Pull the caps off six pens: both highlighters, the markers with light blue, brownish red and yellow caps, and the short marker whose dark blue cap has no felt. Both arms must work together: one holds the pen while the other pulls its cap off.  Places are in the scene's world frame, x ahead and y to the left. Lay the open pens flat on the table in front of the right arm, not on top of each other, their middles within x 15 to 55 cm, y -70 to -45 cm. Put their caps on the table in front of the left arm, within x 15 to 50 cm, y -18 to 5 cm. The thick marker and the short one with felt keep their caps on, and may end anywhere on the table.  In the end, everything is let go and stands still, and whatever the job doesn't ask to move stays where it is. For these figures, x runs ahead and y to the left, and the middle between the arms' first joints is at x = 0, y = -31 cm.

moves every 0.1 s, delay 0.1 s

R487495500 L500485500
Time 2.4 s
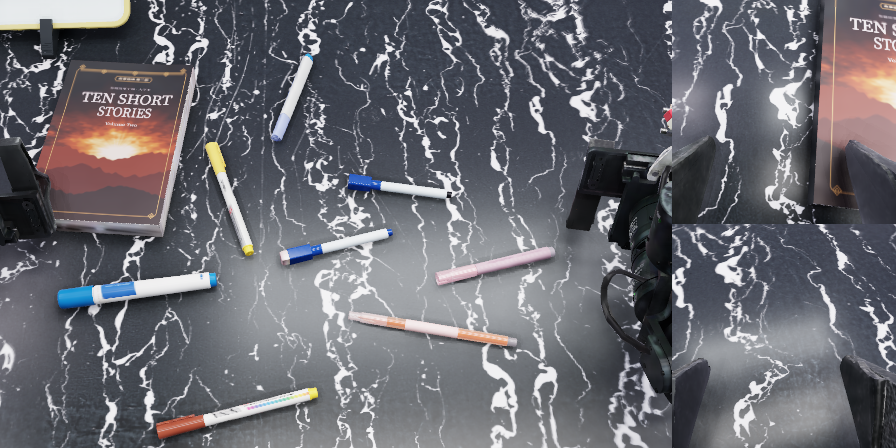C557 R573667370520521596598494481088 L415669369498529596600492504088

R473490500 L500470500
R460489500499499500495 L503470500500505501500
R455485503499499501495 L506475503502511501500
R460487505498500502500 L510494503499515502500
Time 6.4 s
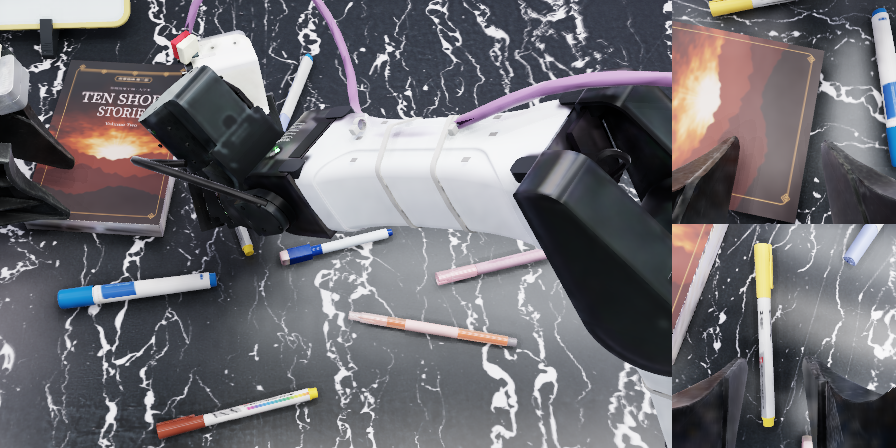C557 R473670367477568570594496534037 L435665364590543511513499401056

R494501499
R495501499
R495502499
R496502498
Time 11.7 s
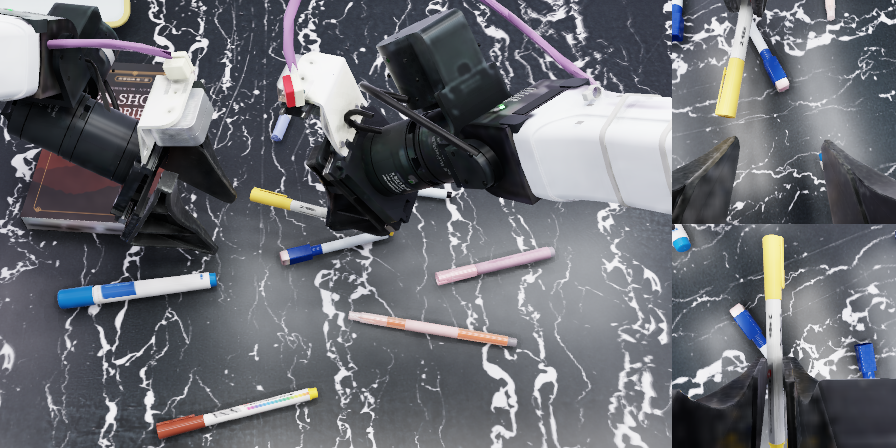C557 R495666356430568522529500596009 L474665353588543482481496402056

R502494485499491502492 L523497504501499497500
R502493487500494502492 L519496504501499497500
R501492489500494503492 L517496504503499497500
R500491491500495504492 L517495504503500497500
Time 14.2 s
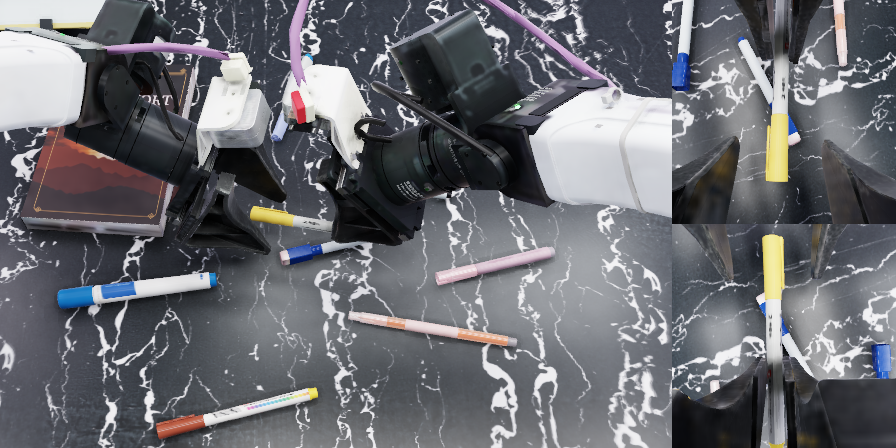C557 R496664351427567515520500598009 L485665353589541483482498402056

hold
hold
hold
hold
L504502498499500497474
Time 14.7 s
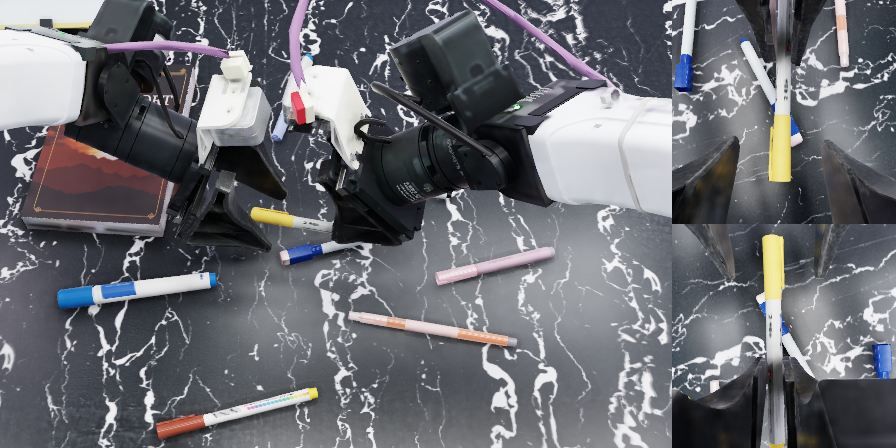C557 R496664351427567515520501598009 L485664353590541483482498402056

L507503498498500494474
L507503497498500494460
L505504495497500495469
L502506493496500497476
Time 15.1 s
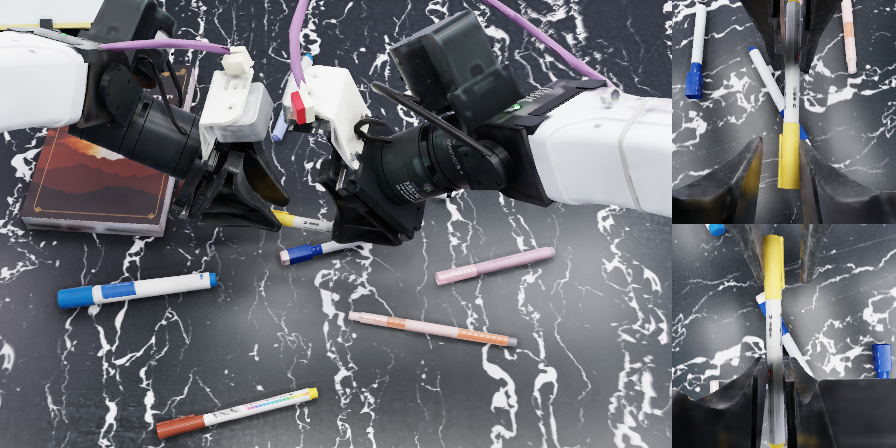C557 R496664352428567515521500598009 L486664354591539484482500402018

R499498499 L501505496498500497489
R499498499 L501504495498501497489
R498498498 L501505495498501497489
R500499497499500501492 L498503496498500499490
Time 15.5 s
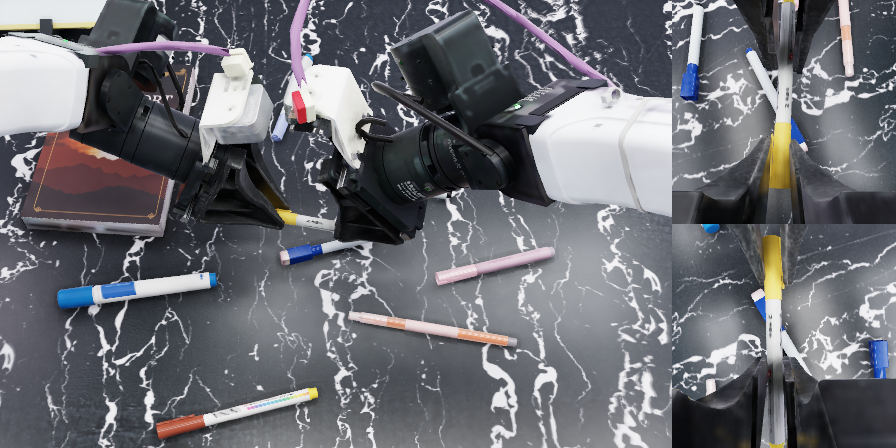C557 R497665352428568516521500598009 L486664354591538484483500402012

R503499497498501499492 L495503498498499501490
R506499497498502498492 L492501500498497503490
R509500496498503497492 L489501501498496504490
R512501495497504495492 L486500501499495505490
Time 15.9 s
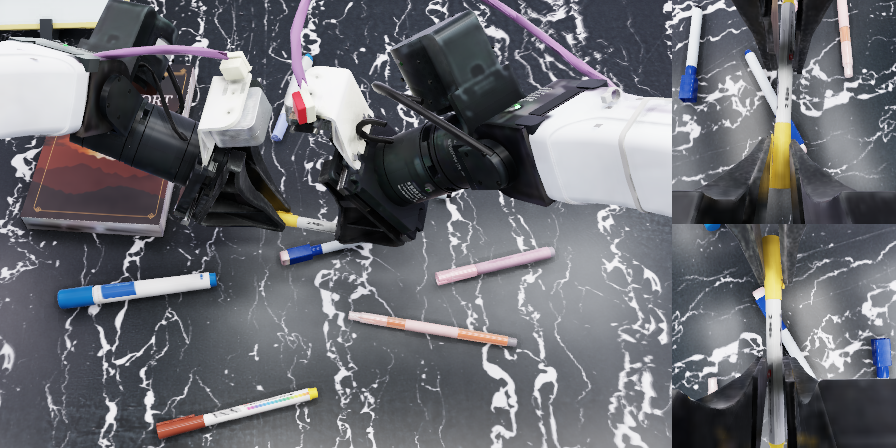C557 R497665352429568515522501598009 L487664354591537484482500402012

R515501494496505494492 L484500502499495507490
R518502493496506492492 L481499504499494508490
R522503492495507490492 L478499506499492509490
R529504491495508488492 L472499508500491510490
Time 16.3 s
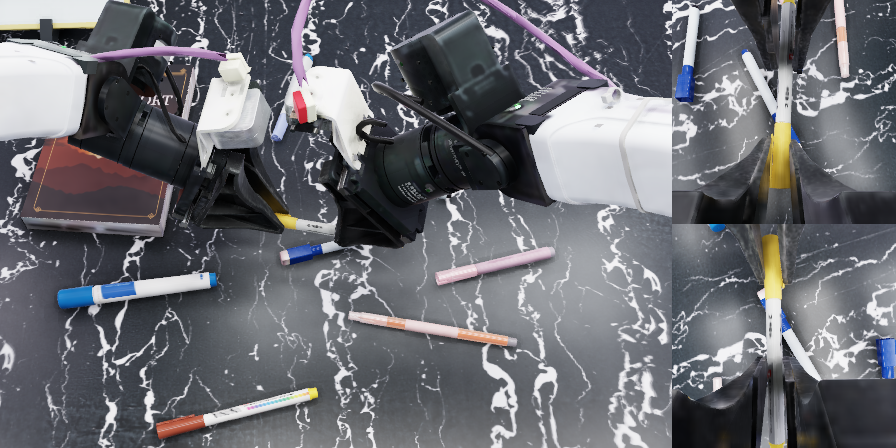C557 R497664351428568514522502598009 L486664353591537484483499402012

R535505490495509487492 L466499511500491511490
R546505497495508488492 L453504505499488511490
R557507503495507489492 L440510499498485511490
R566509508495507489492 L432516495498482511490
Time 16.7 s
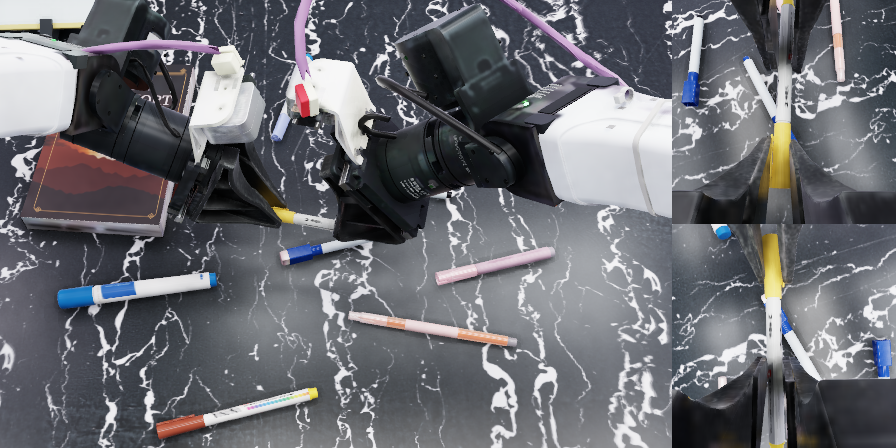C557 R498662350428567514522503598009 L484661353592537486484502401012

R565508518498506491492 L435515484497483509490
R546502520502499496492 L453509473499489506490
R533499520503495499492 L462504470500491505490
R527497525503493502492 L460503471501490504490
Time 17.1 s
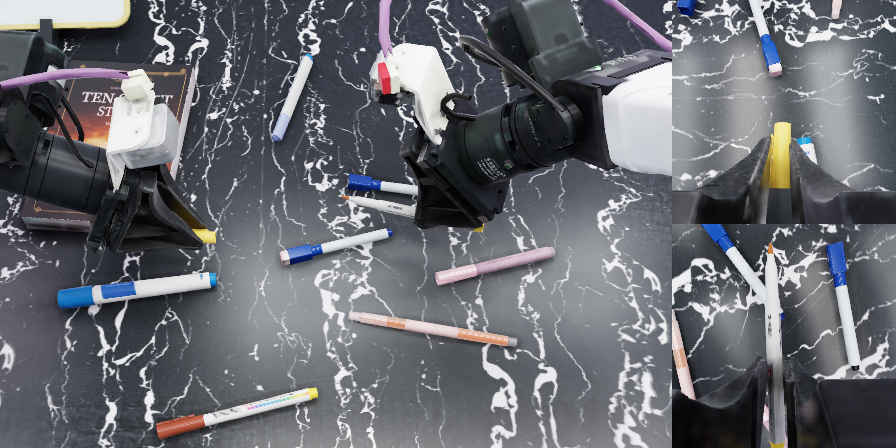C557 R517665357435573518532505595009 L467664348591541500501497400012

R527497530503493503492 L457503472501489504490
R526497529503493503492 L459505469500490504490
R526497528503493503492 L460505467498491503490
R525496527503493503492 L461505464498492502490
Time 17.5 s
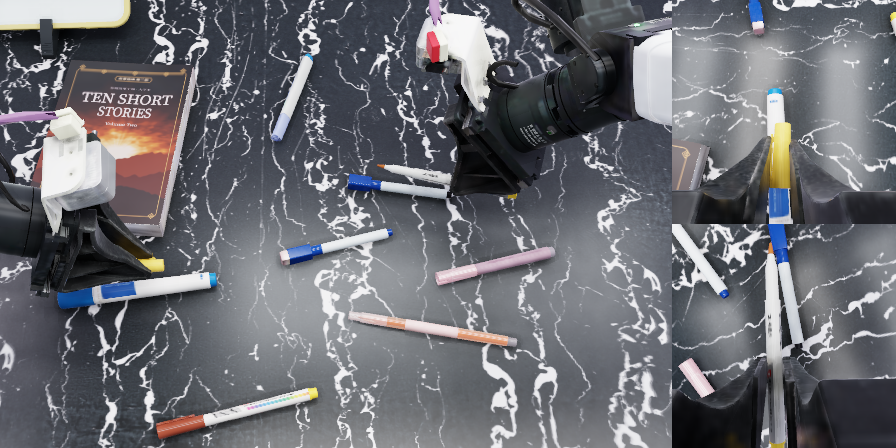C557 R526666367433571519530503595009 L455664340590541512513501401012

R525497526502493504492 L462505463497492502490
R524505524502493504492 L466512461496492501490
R522513521502493504492 L470518460496492499490
R516515514501493504492 L478519465496494499490
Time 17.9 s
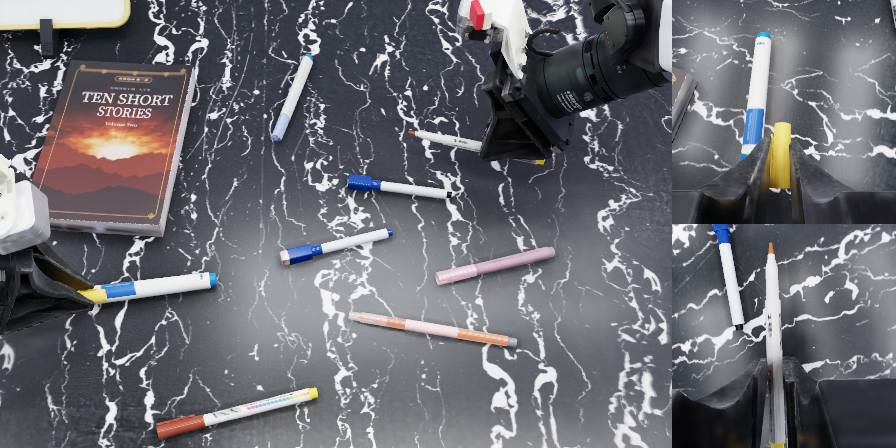C557 R534667377430569519527501596009 L444665333588543523524502403012

R508516506501494503492 L488520474496497499490
R502514501501495502492 L498520484497501499490
R499512499502496502492 L501521489497502499490
R498514500502497502492 L500522492
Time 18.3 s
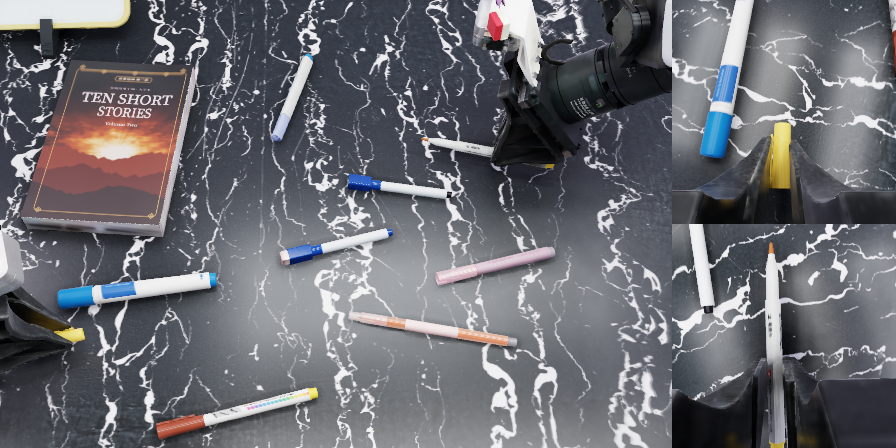C557 R537673380428568516524502597009 L440671326587542526529500404012

R499518498501497502492 L499519495
R500520496 L498518497
R500517496500498501518 L498515497499500500515
R500513496500498501518 L498512497499500500515
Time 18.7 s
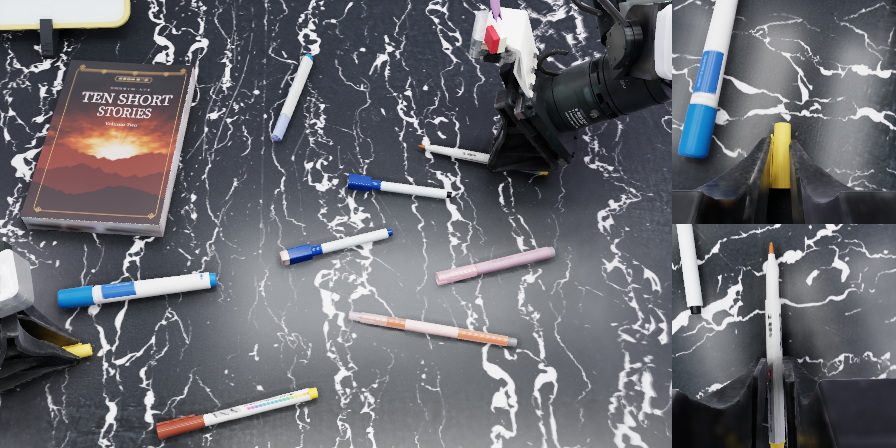C557 R537677381427567517523501597009 L440676326588541525528500404012

R500487495500499500516 L497488495498500502514
R501463494 L495464494498500504500
R498460492498498499500 L504459504497503505505
R494457491 L514462513496505504500
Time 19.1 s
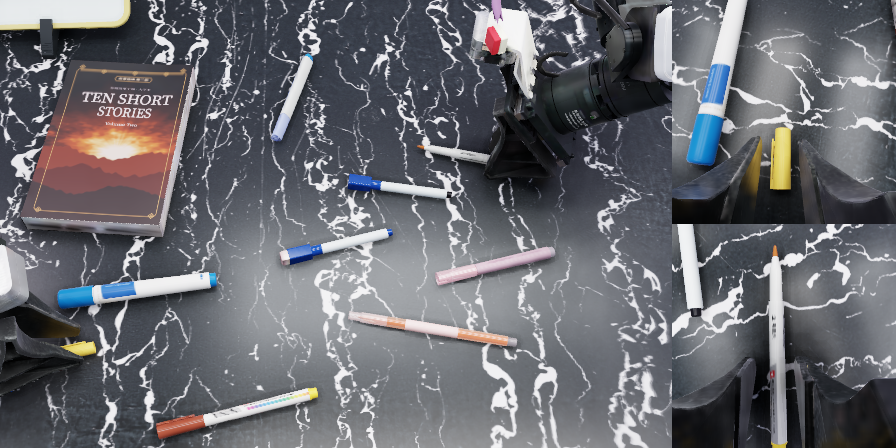C557 R536676381427566516523502597025 L441671328588539528528504404026

R492463492 L522479514490506502500
R489474487 L527495516487505501505
R485481486500497499500 L525499526490503502505
R484483486 L524501534493502503500
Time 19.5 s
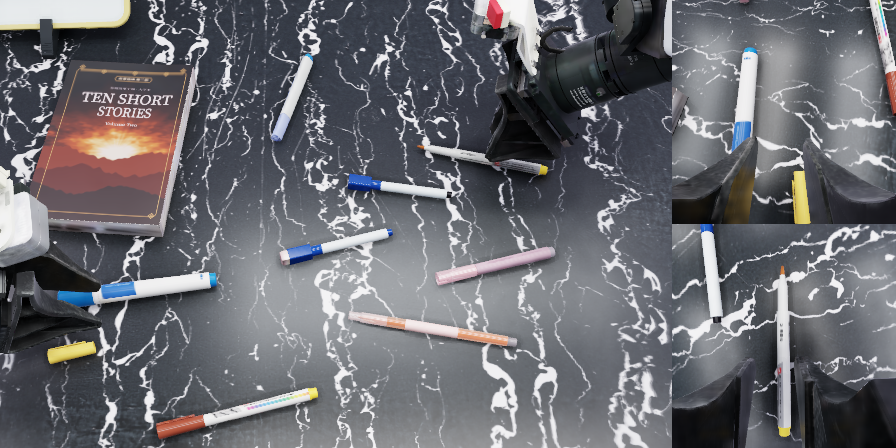C557 R535668380426566515522501598025 L448663332590539519519503402033

R485485486500498499506 L525501539496502504505
R486488485500499499506 L525502542498502504500
R487491485 L524502542499502504500
R486493486500499499500 L525502543499502505505
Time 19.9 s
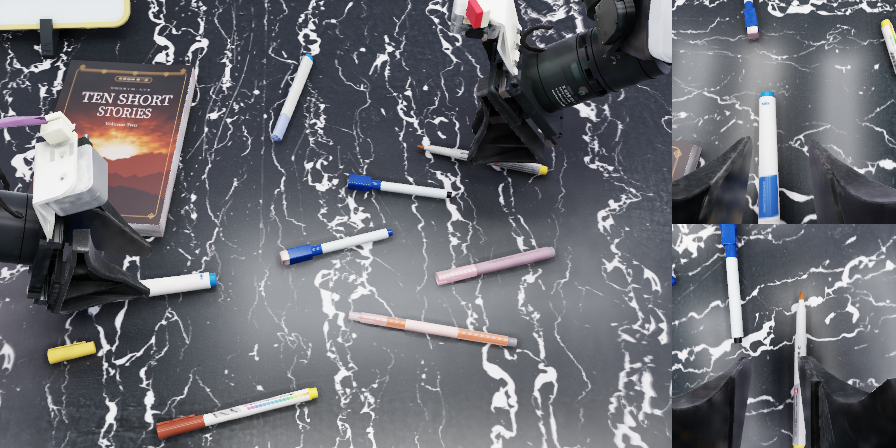C557 R529666377425565513519502598031 L458663341592539510512499401039

R485492488 L525502543499502505500
R486492490 L525502542500503505500
R486492489502500498500 L526503541500503505505
R486491490503500498500 L526504540500503505500
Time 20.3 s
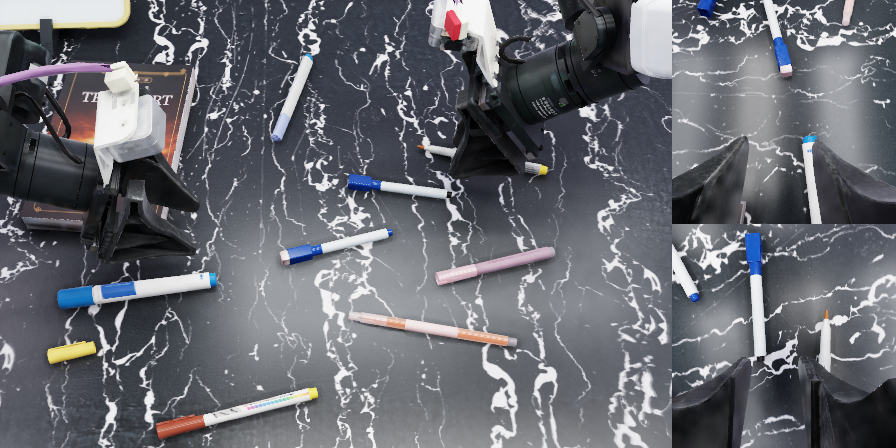C557 R525667374425565510517504598031 L467662352592538504505498400044

R487491491503500498500 L525504539500503505500
R488492492503500498505 L523504536500503505500
R491492493503500498505 L518504530499503505500
R493492494503500498500 L513505523498503506500
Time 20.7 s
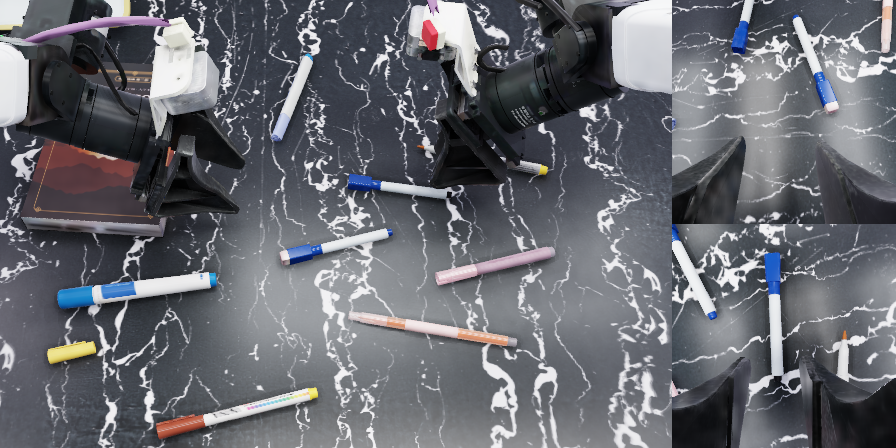C557 R520667371425565509516504599034 L477662363592538499498501400048

R496492495503500498500 L508507515497502506500
R498496497503500498500 L502508507497501506500
R500500498503500498500 L498508502498500506500
R501503498502501498500 L496508501498499505500
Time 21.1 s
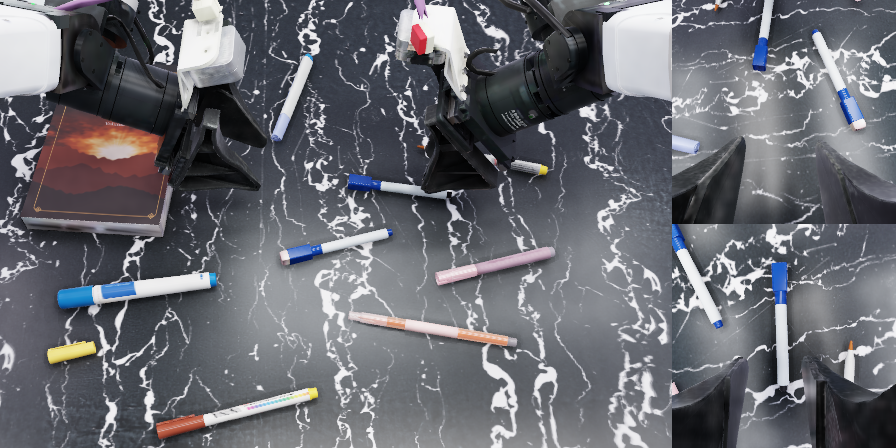C557 R518667370425565509515503599036 L481662368592538496495499400048

R501505497 L496507502499499505500
R501507498 L496507503499499505500
R501508498 L496506503500499505500
R501509498 L496506503500499505500
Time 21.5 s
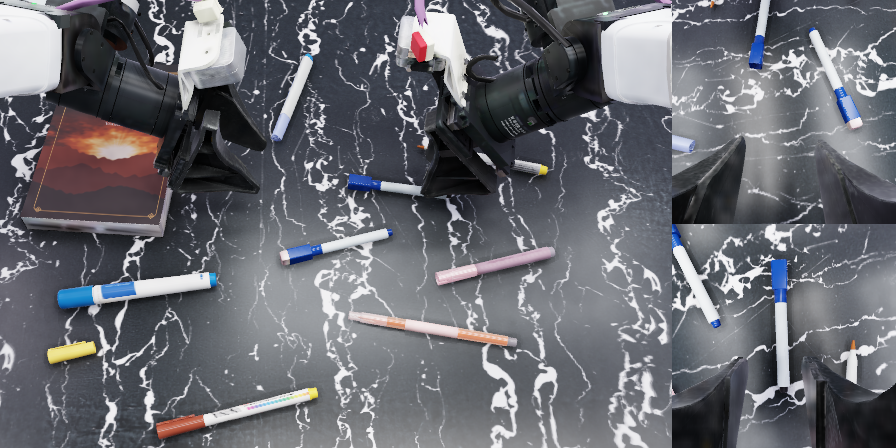C557 R518668370425565510515503599036 L480662368592539495496498400048

R501508498 L497505502500500504500
R501507497 L498503501
R501506498
R501506497
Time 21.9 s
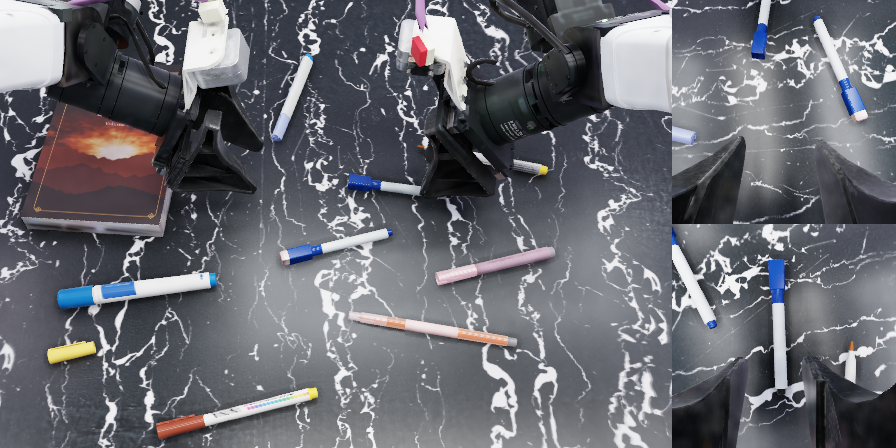C557 R518669371425565511516501599036 L480663368590543495496498400048

R501506496
R501506496
R501505496
R501503498
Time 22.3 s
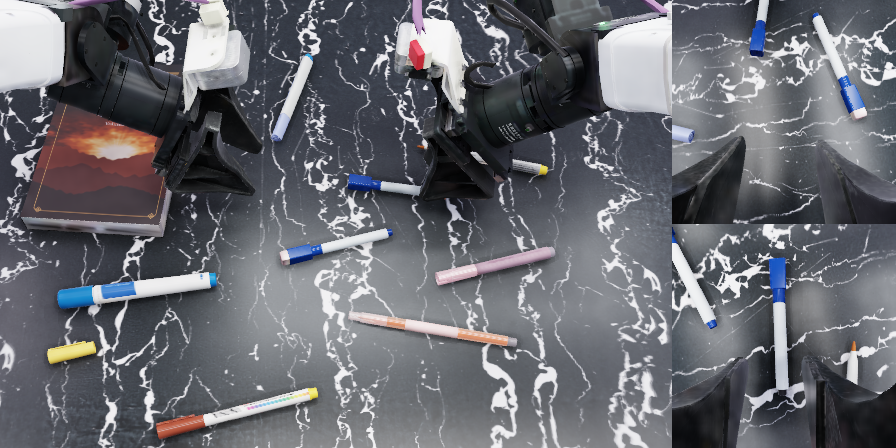C557 R518670370425566511516501599036 L479664368590543495496498400048

R502502499
hold
hold
hold
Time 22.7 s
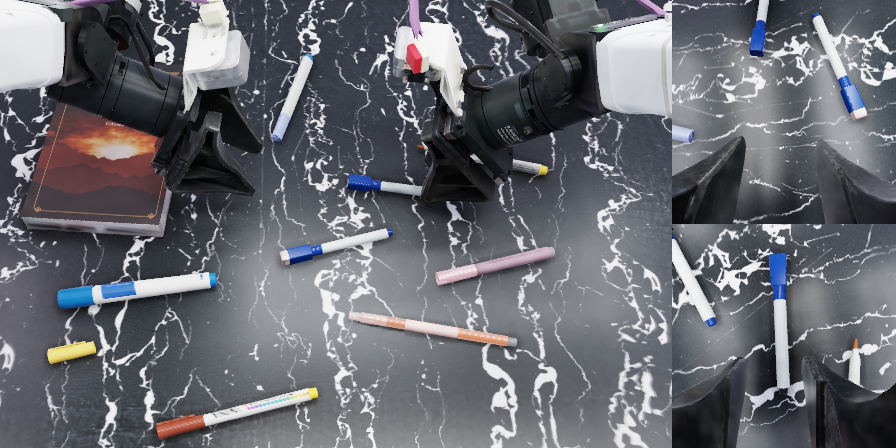C557 R518670370426567511516501599036 L479664368590543495496498400048

hold
R501505502500498500505
R501510504500497500505
R501515504500497500500
R500516504501497501500
R500512505502497501500
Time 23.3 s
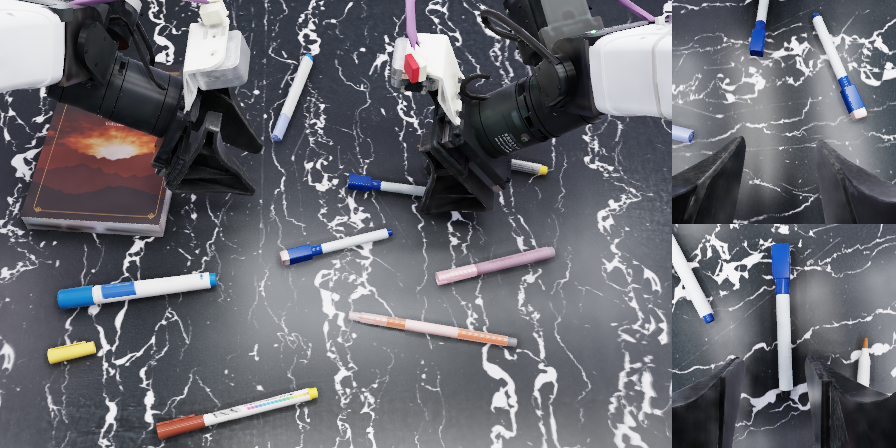C557 R519675369427568509515504599040 L479664368590543495496498400048

R500511505503498501500
R502513503502498500500
R503515500501499499500
R506520497499500498500
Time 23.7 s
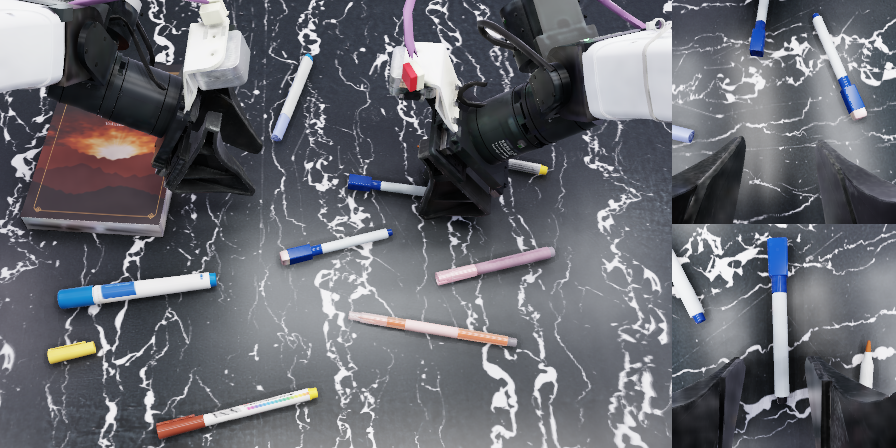C557 R518677370427567509514503599040 L479664368590543495496498400048

R509525494497500496500
R509523494496500496460
R508521493496500496460
R507518491495500497473
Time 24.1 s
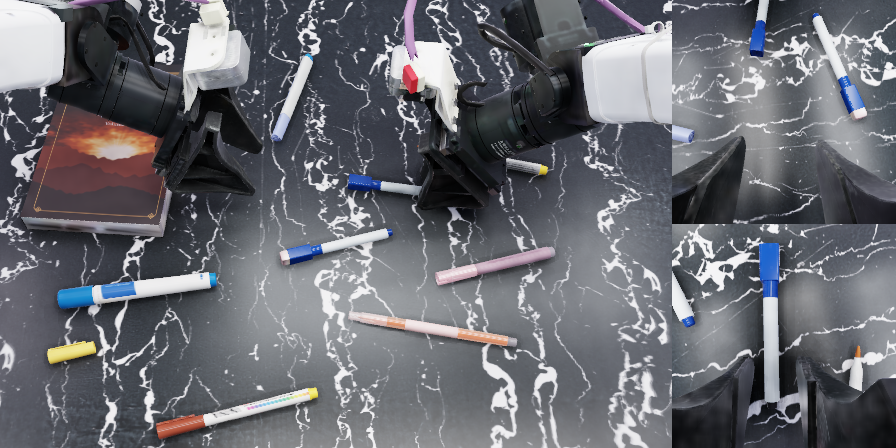C557 R518677372426566511513499599018 L479664368590543495496498400048

R506515491494500497493
R505500492495500498493 L504500500
R503485494496500499493 L508501500
R502471496497499500493 L511501499500500499500
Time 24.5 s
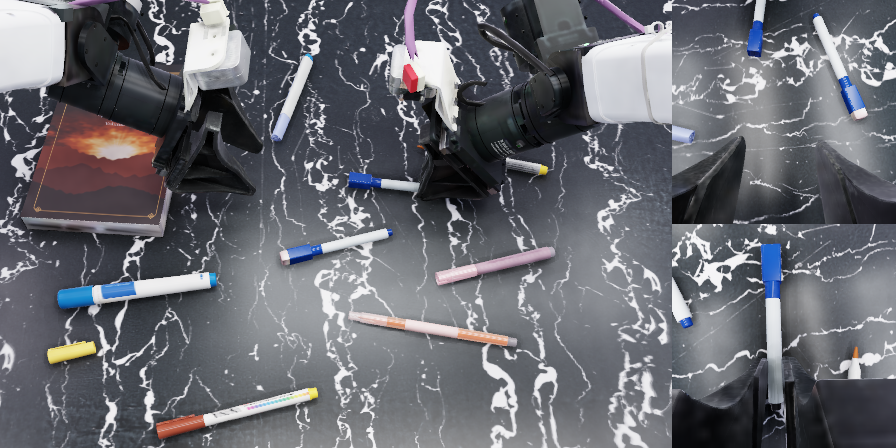C557 R518677372426566511513499599008 L480664368590543495495498400048

R497461495498498500493 L517503498
R492452497501496501493 L521506498499499498500
R480455495503494502493 L524509497498498499500
R472463491504493502493 L523512496497498499500
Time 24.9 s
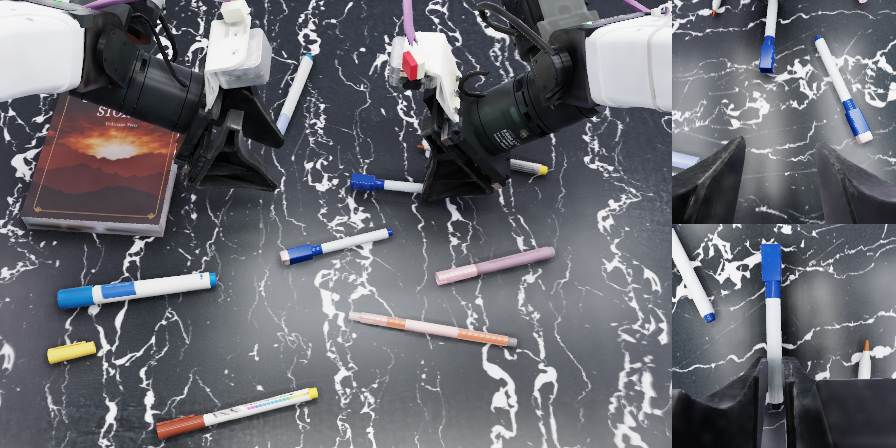C557 R518672370427568506513505599008 L486662368591541495494501400048

R473474489503494502493 L516513497496497500500
R483481493503496502493 L514513499496497501500
R494481501503499502493 L512515499496496502500
R499481505504501502493 L513515498496496503500
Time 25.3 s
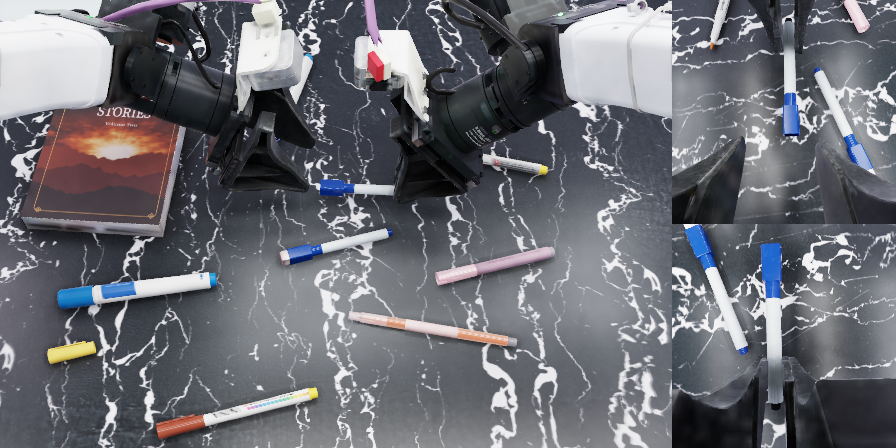C557 R511669365426568501506505600008 L493662368592538494493502400048

R499481505504501502493 L512515498497496504500
R499481506504501502493 L509516499497496504500
R499481506504501502493 L505517501497496504500
R499482506504500502493 L504517502497496504500
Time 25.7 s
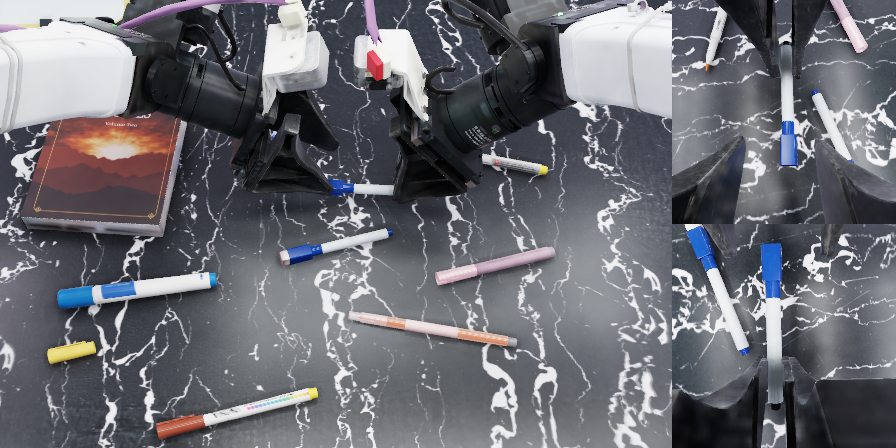C557 R511668365426568502506505600008 L498662367592537493492501400048

R499486505503500501493 L504516502497496504500
R499492504 L505514502498496504500
R500498502 L503512503498496504500
L501511504499496504500
